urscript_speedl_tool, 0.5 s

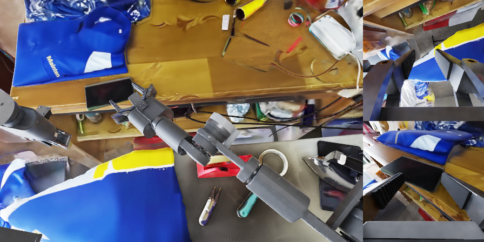R -165 672 325, -60 48 64, 73 0 68, 74. L -304 623 163, -1 100 0, 98 0 -20, 41. Camera 685, 1 94 34, 100 -1 0

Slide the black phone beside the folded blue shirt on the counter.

speedl(in_tool([0.044, 0.019, -0.094, -0.01, -0.02, -0.02]), a=5) # right
rq_move(1) # right
speedl(in_tool([0.000, 0.000, 0.000, 0.00, 0.00, 0.00]), a=5) # left
rq_move(113) # left
